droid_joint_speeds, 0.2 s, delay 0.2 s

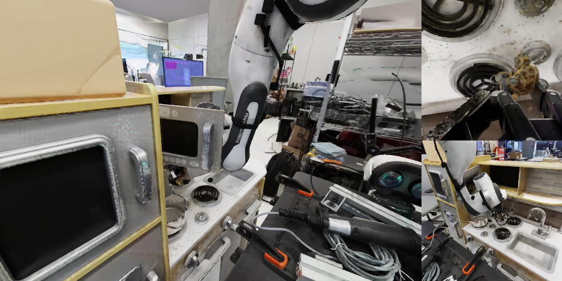R joints 11 59 -15 -101 -45 189 63, 705 31 155, 46 -6 -88, 18 98 3, 31. Camera 232 406 544, 60 -71 -36, -75 -66 5

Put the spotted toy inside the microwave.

[0.00, 0.00, 0.00, 0.00, 0.01, 0.00, -0.01, 1.00]
